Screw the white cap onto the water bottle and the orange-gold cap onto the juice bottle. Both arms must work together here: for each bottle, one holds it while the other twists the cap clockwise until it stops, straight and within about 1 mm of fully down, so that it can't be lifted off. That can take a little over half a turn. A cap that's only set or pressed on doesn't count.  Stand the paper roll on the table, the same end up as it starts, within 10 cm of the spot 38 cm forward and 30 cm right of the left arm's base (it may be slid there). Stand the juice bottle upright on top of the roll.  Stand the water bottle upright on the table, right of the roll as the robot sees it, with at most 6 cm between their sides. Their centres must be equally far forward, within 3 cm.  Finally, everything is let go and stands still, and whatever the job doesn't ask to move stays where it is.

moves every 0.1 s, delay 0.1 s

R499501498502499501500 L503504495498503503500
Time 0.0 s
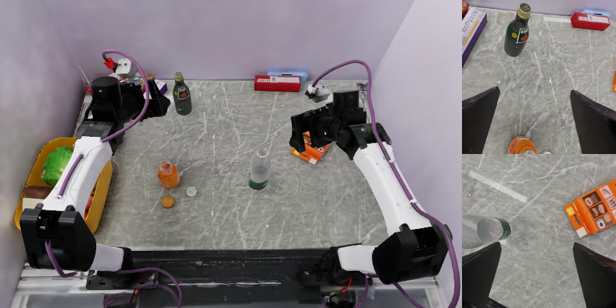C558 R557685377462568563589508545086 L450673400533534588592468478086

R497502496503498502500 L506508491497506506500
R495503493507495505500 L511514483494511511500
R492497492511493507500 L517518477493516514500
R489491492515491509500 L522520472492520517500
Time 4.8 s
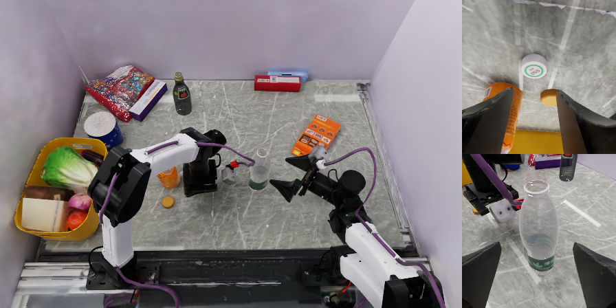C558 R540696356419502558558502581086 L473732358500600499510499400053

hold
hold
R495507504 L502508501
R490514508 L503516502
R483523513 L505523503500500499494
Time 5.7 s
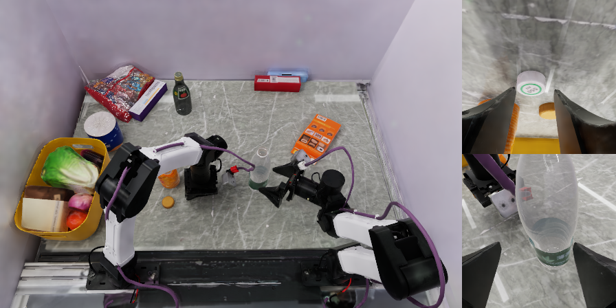C558 R533712357417511554555510583086 L473739358498600496509497401048

R490493521513504503500 L505502504503500497500
R491494519511504503500 L504501502
R494489517512503503500 L504500502
R494486516512503503500 L504500502
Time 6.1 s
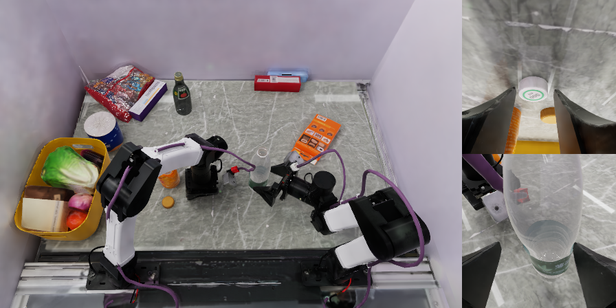C558 R529717360417510555556508582086 L474741358498600497509498400047

R494485516511503503500 L504499502
R494486516510503503500 L503499502
R494487516509502503500 L502498501
R494488517509502503500 L502498501
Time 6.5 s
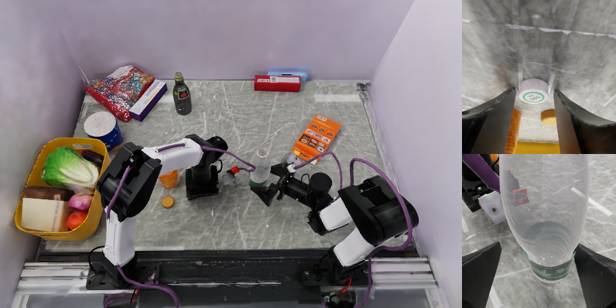C558 R528719361418509556556507582086 L474741359499600498509498400047

R493487517509502503500 L502498500
R494484516510502503500 L501498500
R496482514509502503500 L501498500
R497480514509502503500 L501498500
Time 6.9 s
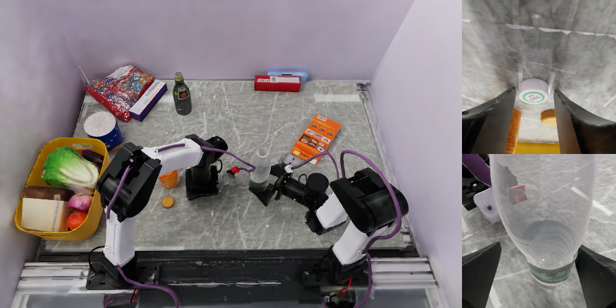C558 R527721362417509556556507582086 L474741359499600498509498400047

R498481514509502503500 L501498500
R498482513508502502500 L501498500
R498483513508502502500 L501498500
R498486511507502502500
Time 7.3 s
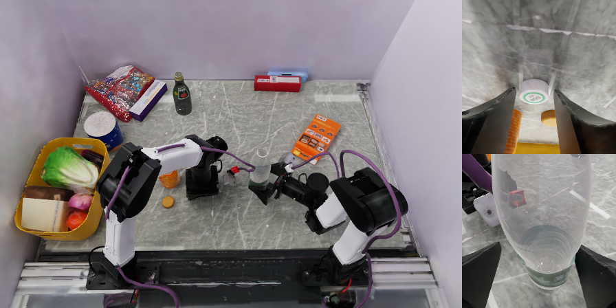C558 R526719363418507556557505582086 L474741359499600499509499400047

R499490507505501501500
R500495503
hold
hold
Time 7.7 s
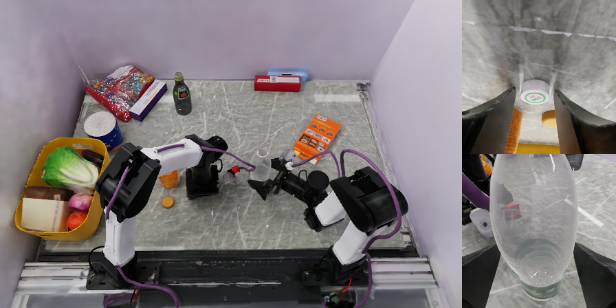C558 R526715366418502558558501582086 L474741359500600499509499400047

hold
hold
hold
hold
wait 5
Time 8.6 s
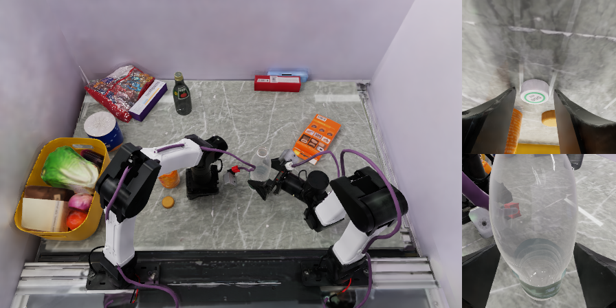C558 R526716366418503558558501582086 L474741359500600499509499400047

hold
hold
hold
hold
R500499500500500501460 L501500501500500500460
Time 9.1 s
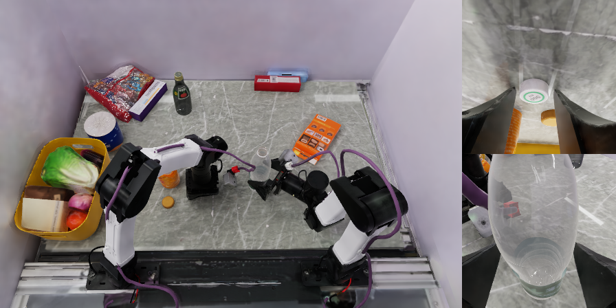C558 R526716366418503558558502582086 L474741359500600499509499400047

R500499500500500501460 L501500501500500500460
R500499500500500501460 L501500501500500500465
R500499500500500500460 L501500501500500500470
R500499500500500500460 L501500501500500500470
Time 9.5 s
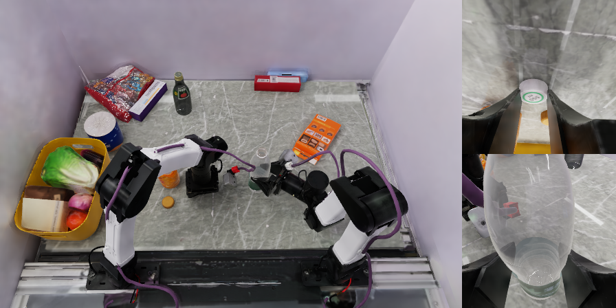C558 R526716366418503558558502582053 L474741359500600499509499400031

R500499500500500500460 L501500501500500500470
R500492500 L501487502500497499490
R500485500 L501474502501494498490
R497480499502500499490 L502461502501491496490
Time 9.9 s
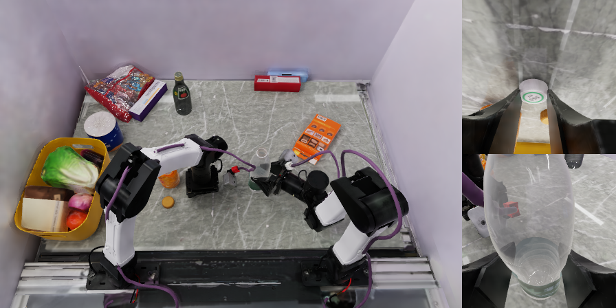C558 R526715366418503558558501582053 L474740359500600498510498400031

R494482499503500497490 L501452500502489495490
R492490498501499494490 L500448498501487495490
R494500499499500494490 L497463496500489497490
R494505500500501492460 L497465495499487497490
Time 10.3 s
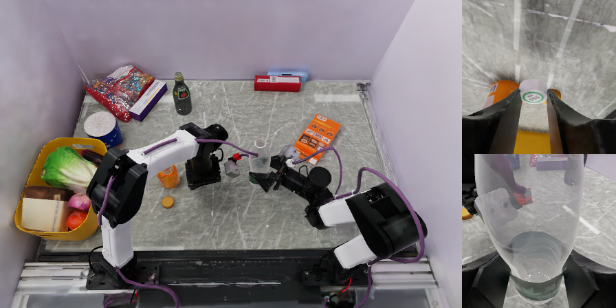C558 R524706365417499556556497583055 L477726360506600503517502401031

R492509500501501491460 L498466494498485496490
R489509500503501490460 L501458495499482495490
R488505500506501490490 L505451497501480493490
R489502502508501490490 L506449495502479492490
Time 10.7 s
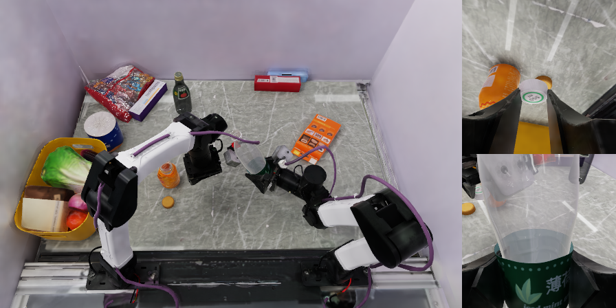C558 R521706364416503555554491584051 L478715359508600503528501404031

R489506500507500490460 L507455495501480492490
R488513496505499488460 L512454498503479490490
R485523492502497486460 L517450502505479487490
R484530488500496484490 L522449506508480485490
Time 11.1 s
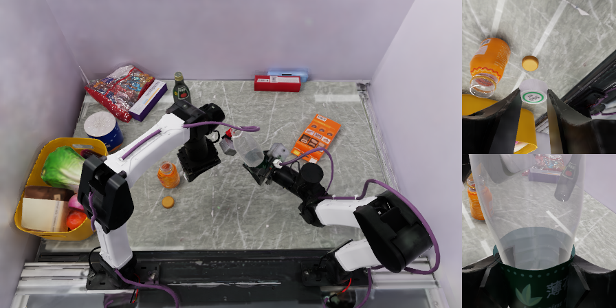C558 R518699367419497558558480579047 L476705355507600501543498410031

R482537484498494481490 L527446510510479483490
R479544480497492479490 L531444512512479481490
R477549478496491477490 L534446512512482481490
R484542487497494480490 L534453502508482483490
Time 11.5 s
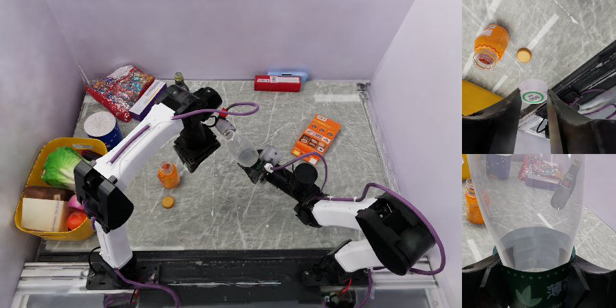C558 R513698365418498557555469578047 L479688356514598511562499422031

R491529496500498484490 L530464493503480487490
R495525500499500487490 L526477492500483491490
R497517502500501491490 L525489492499483493490
R499513503500501494490 L525499495498484495490
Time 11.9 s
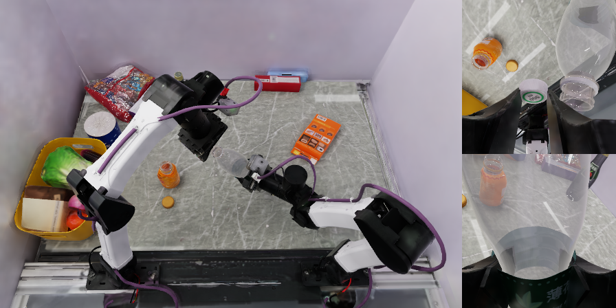C558 R509703362415508552546463581047 L487674355526594522573496432031

R501513504499502495490 L529504497498484495490
R501512503498502496490 L532502499500487494490
R500511503498502496490 L530503502500489494490
R500511503498502496490 L529504505501491494490
